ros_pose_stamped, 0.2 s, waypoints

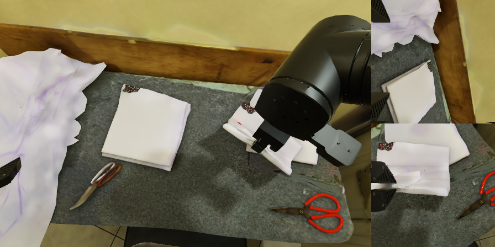R 359 -160 193, 11 -8 -99, -84 53 -14, 9. L 266 442 238, 73 -32 -60, -41 -91 0, 108. Camera 157 12 758, 38 4 -92, 11 -99 0
right_pose: {position: {x: 0.3589, y: -0.1600, z: 0.1927}, orientation: {x: -0.481, y: 0.874, z: -0.062, w: 0.030}}
right_gripper: {position: 0.0091}
left_pose: {position: {x: 0.2656, y: 0.4423, z: 0.2380}, orientation: {x: 0.875, y: -0.186, z: 0.437, w: 0.091}}
left_gripper: {position: 0.1078}

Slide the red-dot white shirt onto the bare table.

right_pose: {position: {x: 0.3461, y: -0.1341, z: 0.2056}, orientation: {x: -0.499, y: 0.865, z: -0.046, w: 0.026}}
right_gripper: {position: 0.0000}
